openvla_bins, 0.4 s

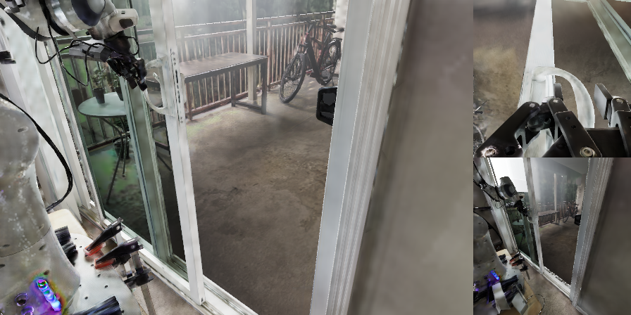R -296 -217 936, 23 66 72, -84 -24 49, 40. Camera 508, -3 -89 -46

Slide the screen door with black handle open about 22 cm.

208 136 77 128 142 126 28
